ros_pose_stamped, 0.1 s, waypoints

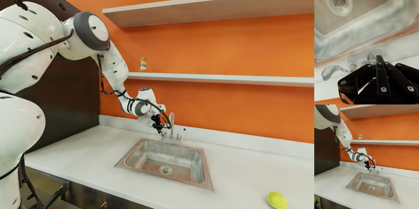R 693 -186 98, 41 -21 -89, 45 89 -1, 0. Camera -91 -364 423, 96 25 -15, 26 -96 5
pose: {position: {x: 0.6932, y: -0.1864, z: 0.0984}, orientation: {x: 0.224, y: 0.945, z: -0.057, w: 0.230}}
gripper: {position: 0.0001}

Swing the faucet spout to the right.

pose: {position: {x: 0.6893, y: -0.1859, z: 0.1004}, orientation: {x: 0.218, y: 0.946, z: -0.054, w: 0.233}}
gripper: {position: 0.0000}
